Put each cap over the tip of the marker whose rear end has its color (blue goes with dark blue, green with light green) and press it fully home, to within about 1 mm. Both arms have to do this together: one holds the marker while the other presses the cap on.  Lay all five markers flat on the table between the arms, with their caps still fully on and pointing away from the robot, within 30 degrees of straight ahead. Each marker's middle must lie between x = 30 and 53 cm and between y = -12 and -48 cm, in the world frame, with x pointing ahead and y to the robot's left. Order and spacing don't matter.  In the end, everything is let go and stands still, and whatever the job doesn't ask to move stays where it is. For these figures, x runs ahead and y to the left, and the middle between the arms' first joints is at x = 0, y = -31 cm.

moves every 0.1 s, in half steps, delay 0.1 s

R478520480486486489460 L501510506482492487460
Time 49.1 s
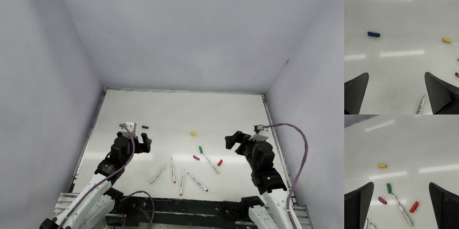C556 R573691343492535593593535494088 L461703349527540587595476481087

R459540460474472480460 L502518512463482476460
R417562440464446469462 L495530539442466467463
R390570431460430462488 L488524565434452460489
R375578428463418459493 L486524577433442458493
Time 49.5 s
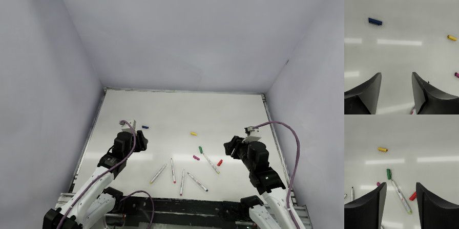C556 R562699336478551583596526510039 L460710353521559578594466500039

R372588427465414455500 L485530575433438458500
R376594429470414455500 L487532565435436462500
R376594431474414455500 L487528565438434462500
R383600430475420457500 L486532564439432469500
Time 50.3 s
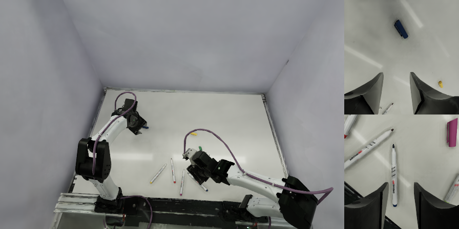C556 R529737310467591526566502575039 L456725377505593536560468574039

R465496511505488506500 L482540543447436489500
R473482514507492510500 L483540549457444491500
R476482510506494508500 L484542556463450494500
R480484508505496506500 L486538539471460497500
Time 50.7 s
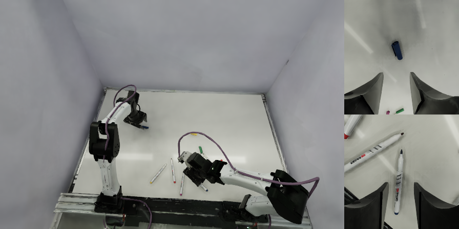C556 R527739311466590526563501577039 L455733388503598518537482591039

R483484507503496505500 L487534523474466498500
R485486506503496505500 L487518498479476499500
R491490505 L490504489486484498500
R496496502 L490494489491490500500
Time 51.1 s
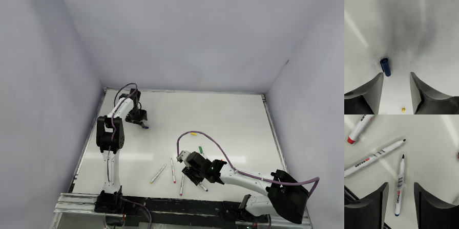C556 R525737312464589527562502579039 L455739392502599510526490596039

L489490492493492499500
L490490494496494500500
L490490494496494500500
L492490497497494499500
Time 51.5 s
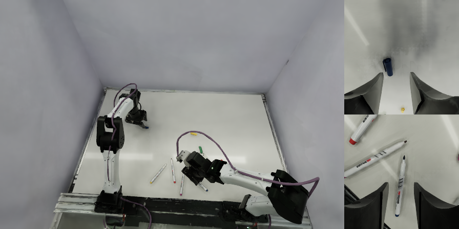C556 R525737312463589526561502579039 L454739392501600509524491597039

L495492498
L498494501
hold
hold
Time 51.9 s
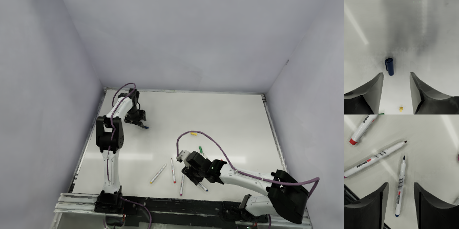C556 R525737312463589526561502579039 L453738391501600508522492597039

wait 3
R507514492495512496500 L503514494496502502500
R513526486494520492500 L506524490494504501500
R518534486490526489500 L508532485492504502500
R521540484488520486500 L507540483489504501500
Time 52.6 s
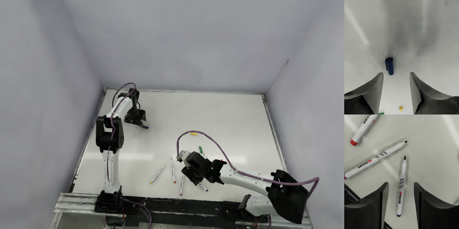C556 R524737311464590526564503576039 L454738391502600507522493597039

R523542488490516485500 L507542483489504501500
R523538488492510484500 L505542484489504501500
R522532491494508485500 L505536484490504503500
R522530491495506487500 L505534484490504503500
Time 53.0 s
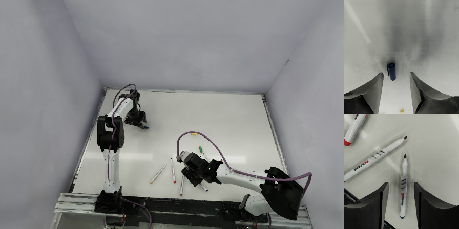C556 R525741310469592524568504574039 L453742390501600504522496597039

R522530491495506487500 L505534484492504502500
R523530488494506485500 L505534484492504502500
R521528489495506487500 L504530487492504502500
R520524492496506488500 L504526487492504502500
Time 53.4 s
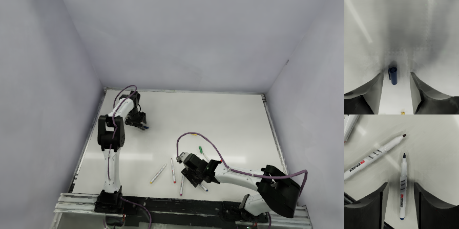C556 R526743309472593523568503573039 L453743390501600502522497597039

R519518493497504490500 L504524487494504501500
R517516493498504492500 L505518488494504501500
R517516493498504492500 L505518488496504500500
R517516493498504492500 L505518488496504500500
R517516493498504492500 L503518489496504500500
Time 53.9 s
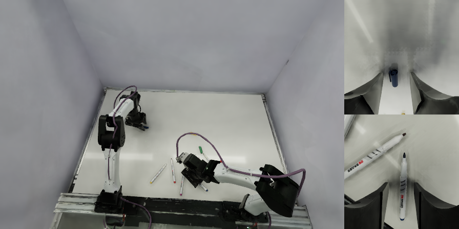C556 R526744309472593523568503573039 L453744390501600502522498597039

R517514493498504492500 L503518489
R517514493498502492500 L503518489
R517514493496502493500 L502518490
R517514493496502493500 L502518490
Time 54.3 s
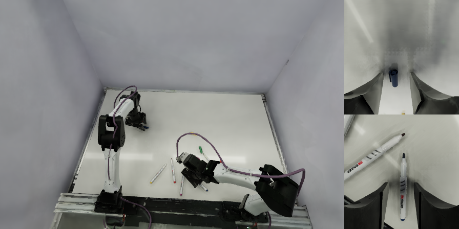C556 R526744310473593523569502572039 L453744390501600502522498597039

R517514493496502493500 L502516487
R516514492496500493500 L502516487494502501500
R516514492496500493500 L502516487494500501500
R517514493496500493500 L501516488
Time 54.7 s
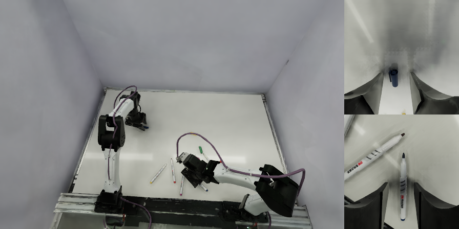C556 R526744310473593524570502572039 L453744390501600502523498597039

R517514493496500493500 L502516490
R517514493496500493500 L502516490
R516514492496500493462 L502516490496500502462
R516514492496500493462 L502516490496500502462
R515514490495500494476 L501516493496500502476
R513508486493498495492 L500512491495502503488
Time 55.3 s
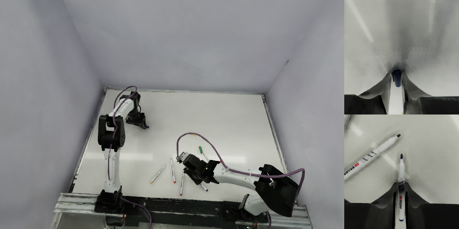C556 R527744311474593525570500571009 L454744389502600501523498597013

R512508485491498496492 L498512492496500502488
R512508485492498497492 L501512493496500502488
R503484492498498505492 L500482500504500503490
R494458497505498513492 L502454508512500501490
R486430487504490525492 L503412523526500498490
R478404480505484536492 L506372537541500497490
R472400494489482540492 L521356550554504492490
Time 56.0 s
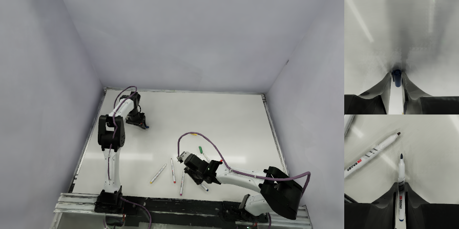C556 R526737310468590528570503572009 L454743389502600502523498597013

R474412511472480537492 L536350560566506488490
R478432561452488534492 L560366550575512484490
R474438601445492537492 L577390536578518482490
R471452605444490540492 L601396524588524475490
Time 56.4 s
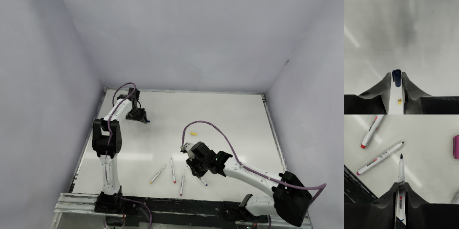C556 R524728320456588515570524567009 L459731390507597525526474593013

R473458591446486544492 L615382531602528467490
R470460568451482545492 L635376513611532458490
R467456562456484545492 L648374495616538451490
R465460572466486543492 L652404464599542453490
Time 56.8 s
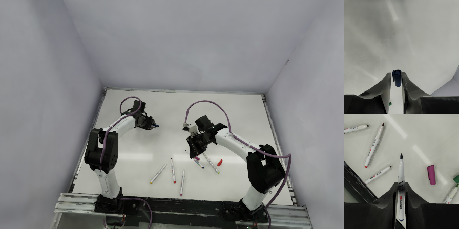C556 R522727339444582494566549557009 L476731381525582551534443575013

R465464584476490540492 L649430443581542456490
R464466566483490533492 L623430459562534463490
R468464542488490529492 L598422476551526469490
R475460508491490522492 L564404514544514473490
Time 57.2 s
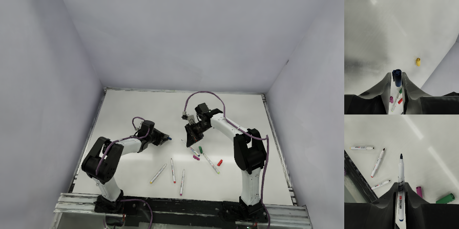C556 R518728352436575486560561552009 L494736365546568557541427555013

R482458496494492519492 L539404532537504476490
R487462493496494518492 L520414535528500481490
R488466495498494517492 L515424528523500484490
R487466498499494516492 L511428526521498484490
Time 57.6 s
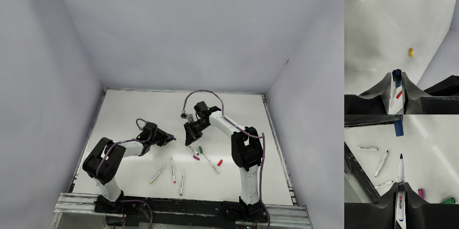C556 R517727352435574483558564551009 L497733366550562560539422549013

R488466499501494515492 L511430526522498486490
R489470501501496515492 L510434524520498487490
R493480499501496511492 L507448519515498490490
R497488499499498507492 L504470512508498494490
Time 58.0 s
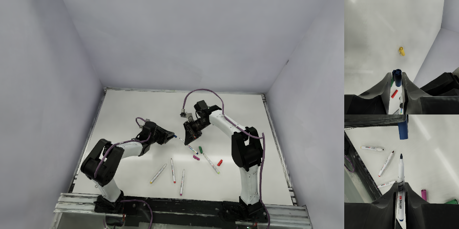C556 R516724352431570481554567552009 L499726369553555565535416542013

R500492500 L502490508
R501494502 L500500504
hold
hold
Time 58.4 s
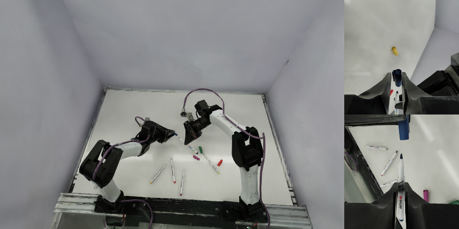C556 R516723352430569481552568552009 L499724369553553566533415541013

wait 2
L496500500
L493500495
L493500495
L493502495
L493502495
L494502492
L494502492
L494502492
L494502492
L494506492
L495512491
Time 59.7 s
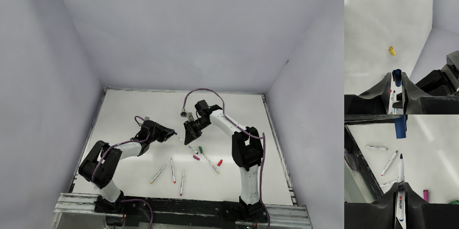C556 R516723352430569481552568552009 L499722370554551567532414540013

L495516491
L496514493
L498508496
L499506498
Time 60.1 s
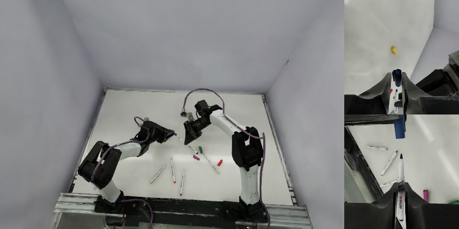C556 R516723352430569481552568552009 L498724369553553566533415541013

L500504500
hold
hold
hold
hold
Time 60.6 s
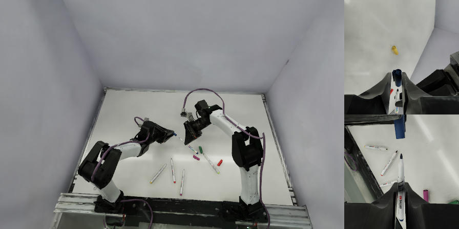C556 R516723352430569481552568552009 L498724369553553566533415542013

hold
L511502494500504500490
L520500487500506500490
L528500481500510500490
L536502474500512500490
L541500470500514500490
L543500466500514500490
L543500466500514500490
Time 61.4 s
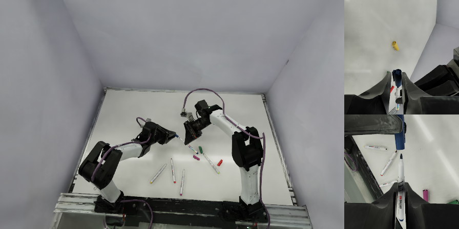C556 R516723352430569481552568552009 L502724366556553563535415540013

L542500467501514502490
R498498501 L534500471500512500490
L530500475502512499490
R495498507505500502492 L528500476499512498490
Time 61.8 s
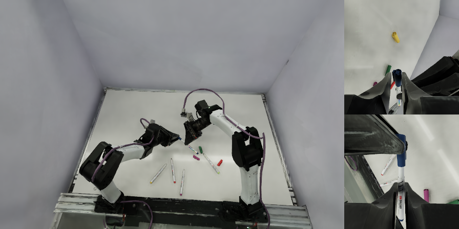C556 R516723352430569480552568551009 L506724362559554561537416539013

R493498513506500503492 L527500475499512498490
R490496516510500506492 L529500469498514496490
R489496522513500507492 L530500466498516496490
R489496522513500507492 L527500470496516497490
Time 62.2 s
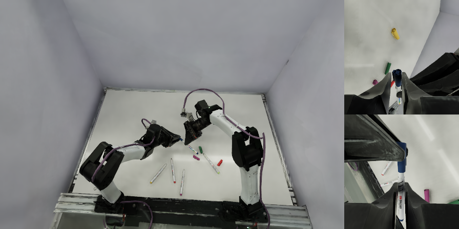C556 R516723352430568480552568551009 L507724361560553559537415538013

R490496521512500505492 L523502475496514497490
R490496521512500505492 L523502475496514497490
R490496521512500505492 L523502475496514497490
R490496521512500505492 L523502475496514497490
R490496521512500505492 L523502475496514497490
R490496521512500505492 L521502476496512497490
R491498518512500505492 L521502476496512497490
R491498518512500505492 L519502476496512497490
R491498518512500505492 L518502479496512497490
R494498514511500503492 L513502482497508499490
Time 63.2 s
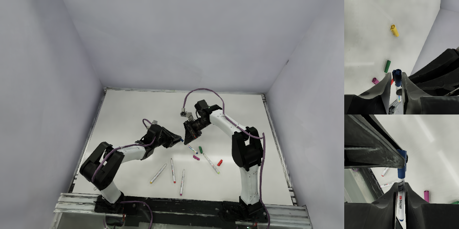C556 R515723352429568481552568552009 L508724360561553558537415538013

R495498516511500503492 L514502484497508499490
R495498516509500504492 L514502484497508499490
R494498514509500504492 L513502482497508499490
R494498514509500504492 L514502484497508499490
R494498514509500504492 L513502482497508499490
R494498514509500504492 L514502484497508499490
R494498514509500504492 L514502484497508499490
R495498516509500504492 L513502482497508499490
R494498514509500504492 L513502482497508499490
R499500507504500500492 L507502492500504500526
R504502498499500498492 L501502502501500502526
R504502498 L497506495499500503523
R508502480491500496492 L476510510499492507500
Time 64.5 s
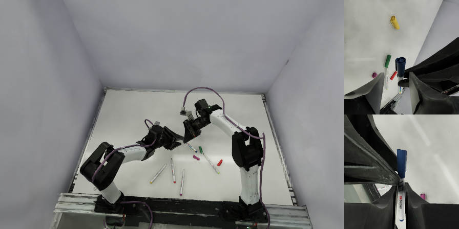C556 R515723355428568484551566555009 L511724357565554554539416538038

R507502478491500496492 L447510498499486516500
R507502478489498497492 L417510484500482527500
R515518503496526471492 L400504455509482547500
R525532527500554444492 L391502437519484567500
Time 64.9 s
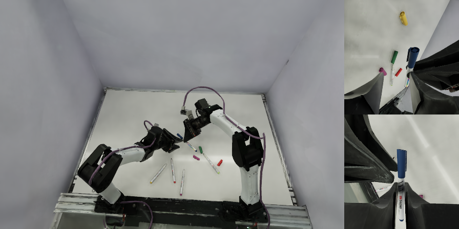C556 R515723357429569488552564556009 L506725350563560550545420540038

R527538535508580424492 L414504421532494587500
R524542533515592416492 L428518409540502603500
R509552522519592420492 L439540408544510615500
R502560521524590425492 L443542424549514616500
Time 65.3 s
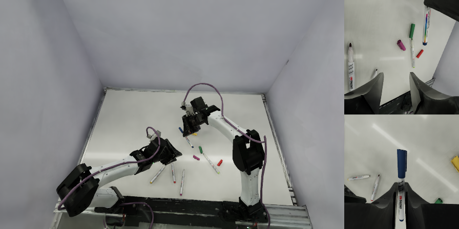C556 R513724366454586520585536538009 L506724326550572548575436518038

R507580510516574435492 L464532444555520602500
R512596501510558445492 L488532455558524589500
R526604493498540456492 L484540481555516575500
R537606485489526461492 L473538509552508561500
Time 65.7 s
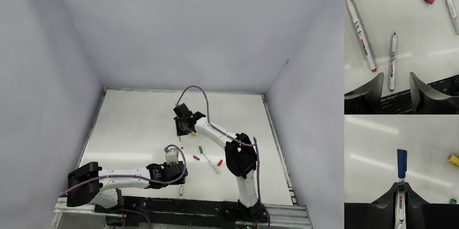C556 R507729368477589539597517519009 L510731307535581547593466488038

R544590480483518468492 L465514550547492539500
R542574476483510473492 L467490571542484521500
R536564474484508477492 L478472575539480509500
R533560472484504477492 L484468574536480504500
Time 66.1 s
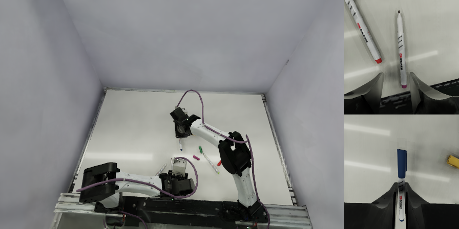C556 R509736369486590540599510511009 L508738301524583550596486477038

R533558472484504477492 L485468571533480503500
R534558469484504477492 L485470571533480503500
R532554470483504480492 L486472564530482502500
R532550470484502479492 L485478557527484504500
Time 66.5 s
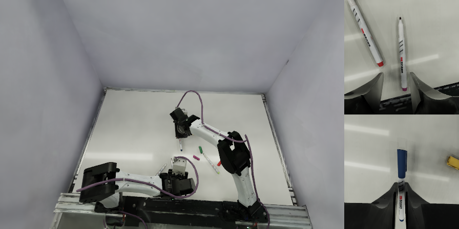C556 R509737369487591540599510510009 L508736304523581555597487479038

R532548470484502479492 L484482547522488504500
R532550470483502480492 L488486533520492503500
R532546470484502481492 L492490524515494503500
R526532473485502485492 L493492517513496502500
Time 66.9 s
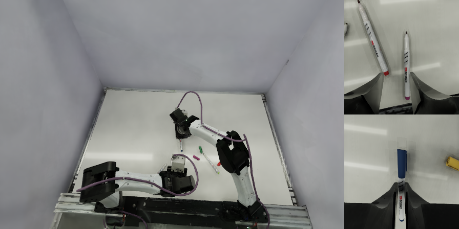C556 R511742369491592538599506509009 L506735309520577561598489482038

R520514478490502489492 L497494511507498501500
R512502485495500494492 L498498505
R507500492
R503498496
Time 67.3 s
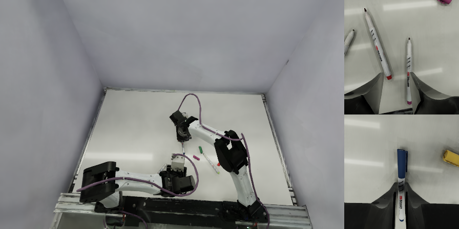C556 R513743366496594534600501509009 L506734310518575564598491483038

hold
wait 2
R499498498500500500520 L524494499
R499496498500500500520 L546488501
R496468505507500505518 L562494502
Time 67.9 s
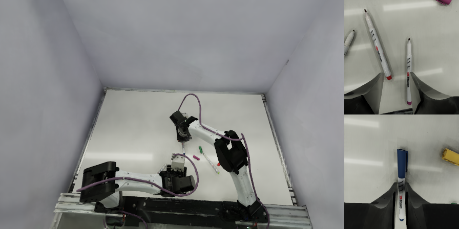C556 R514744366496594534600501509026 L508733311519574564598490483038

R490438512513500511500 L564508501
R492400506517492511500 L535518498
R496366500520484512500 L515516494
R508376480510460502511 L505506493
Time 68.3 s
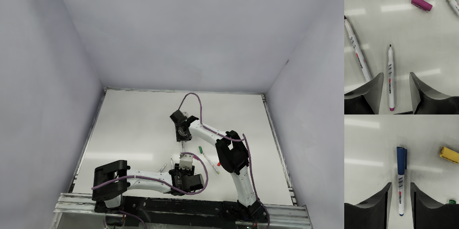C556 R514737366494593537599503510027 L515734312518575564598491483038

R519406459497438490511 L505500493
R532460432484412477508 L505500493
R542498411473394469500 L505500493
R548524396466390470500 L506500495
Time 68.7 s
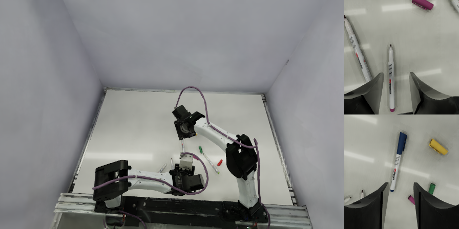C556 R518727360491595531592496539038 L515734312518575564598491483038

R548538389467392475500 L504500495
R541546402468412483500 L503502496
R534548417474432489500 L501504497
R517526451483458498500 L500506496
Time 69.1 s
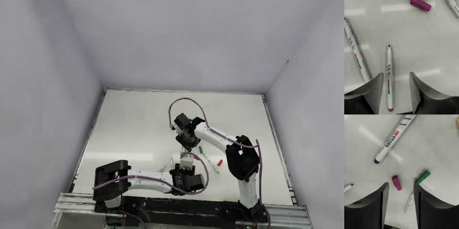C556 R526736346496599511567495574038 L516733312519575564598490483038

R503508471493474504500 L498504496
R492492488497484508500 L500504496
R489490492500490509500 L499502498
R489490492500492509500
